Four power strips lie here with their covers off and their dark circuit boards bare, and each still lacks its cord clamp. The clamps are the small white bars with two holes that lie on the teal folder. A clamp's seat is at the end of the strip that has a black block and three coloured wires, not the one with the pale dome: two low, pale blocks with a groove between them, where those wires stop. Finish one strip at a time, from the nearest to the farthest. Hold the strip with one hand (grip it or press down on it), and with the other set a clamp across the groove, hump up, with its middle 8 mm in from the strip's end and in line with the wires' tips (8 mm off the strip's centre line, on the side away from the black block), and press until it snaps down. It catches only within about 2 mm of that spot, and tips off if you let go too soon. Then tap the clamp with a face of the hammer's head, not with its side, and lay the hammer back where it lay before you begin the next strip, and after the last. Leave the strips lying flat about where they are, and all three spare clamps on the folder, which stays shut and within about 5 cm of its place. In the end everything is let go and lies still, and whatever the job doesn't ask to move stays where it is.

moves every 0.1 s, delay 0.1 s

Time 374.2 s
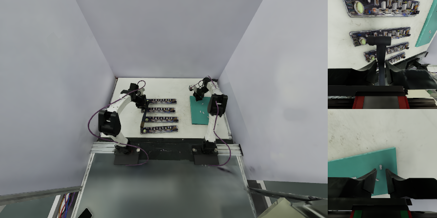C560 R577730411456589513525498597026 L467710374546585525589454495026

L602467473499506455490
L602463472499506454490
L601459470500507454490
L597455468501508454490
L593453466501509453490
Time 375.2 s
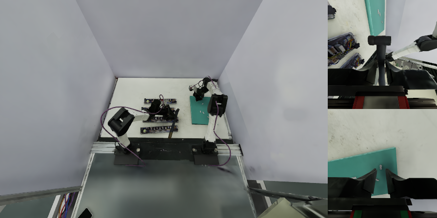C560 R577730411456589513525498597026 L526711351593536510536407499026

L506506490502504492490
L504494491503504492490
L504489492504504492490
L503488492503504493490
L503489491503504493490
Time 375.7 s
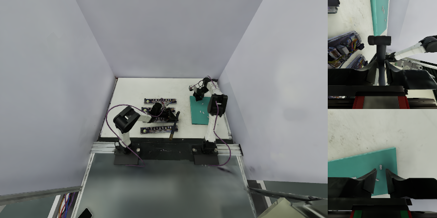C560 R577730411456589513525498597026 L527717350593535509535406500026

L503490491503504493490
L503490490502504493490
L503491492502504494490
L503491495502503495490
L503492498503502496490
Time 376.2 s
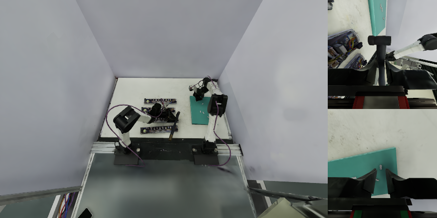C560 R577730411456589513525498597026 L527716349595532507532405500026

L502495499503501498490
L501498499
hold
hold
hold
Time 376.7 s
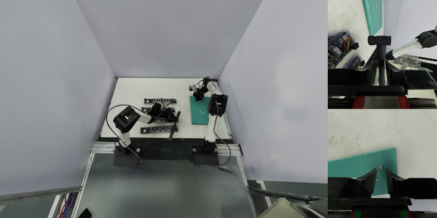C560 R577730411456589513525498597026 L528714349596529506529404497026

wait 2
L501502506
L503504510500498501490
L503507510
L503510510499498502490
L504517511497498503490
L505524512496498504490
L505536512494498506490
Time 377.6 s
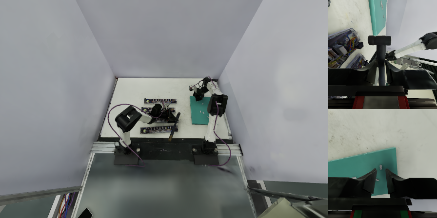C560 R577730411456589513525498597026 L528720348595532505532405500026

L504544512493498507490
L505522512497498503490
L503506511499497502490
L498485506501497500490
L497465504504497497490
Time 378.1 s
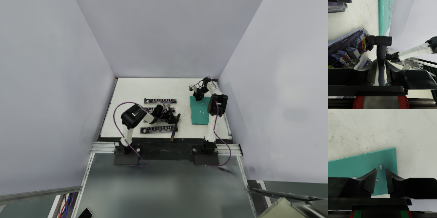C560 R577730411456589513525498597026 L529727350594533503533406502026

L481459500502498506490
L465455497500500514490
L438469504502500524490
L416490513503498532490
L404507524504496536490
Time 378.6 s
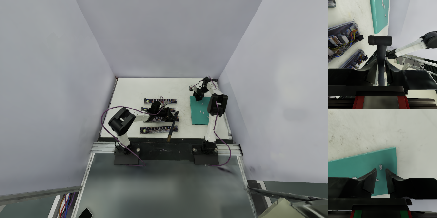C560 R577730411456589513525498597026 L521713349591541505542409497026

L400514524503496538490
L401513522504497538490
L402508521505498537490
L402503523506498537490
L401501524506498537490
